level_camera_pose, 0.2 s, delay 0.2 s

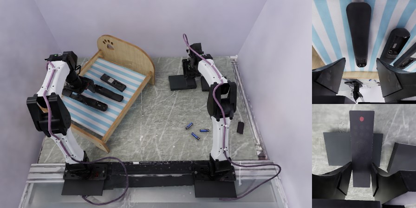R 207 871 695, -6 86 50, 99 0 12, 41. L -329 805 506, 0 100 1, 38 -1 92, 70. Camera 958, 1 86 50, 100 -2 0
R552718424494586550599500512041 L418701376500600501538499592070

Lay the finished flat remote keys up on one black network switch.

R553719424495587549599500511000 L418702376500600500539500592070
